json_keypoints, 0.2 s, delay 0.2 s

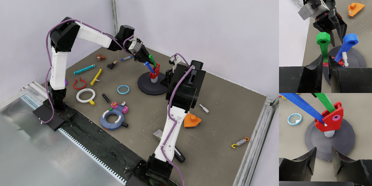R 438 -59 87, 10 94 -32, 99 -13 -8, 38. L 439 25 177, 12 -97 -19, -86 0 -51, 11. Camera -230 -399 776, 54 42 -73, 60 -80 -1
{"right": {"points": [426.9, -172.1, 125.4, 409.7, -55.3, 89.0, 467.3, -62.9, 84.3]}, "left": {"points": [425.1, 142.3, 199.9, 425.9, 25.3, 169.0, 452.7, 25.5, 184.6]}}

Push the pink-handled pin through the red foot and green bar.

{"right": {"points": [397.1, -221.9, 132.2, 406.9, -109.0, 83.4, 461.0, -129.4, 81.3]}, "left": {"points": [425.1, 142.3, 199.9, 430.7, 25.4, 171.8, 447.9, 25.5, 181.9]}}
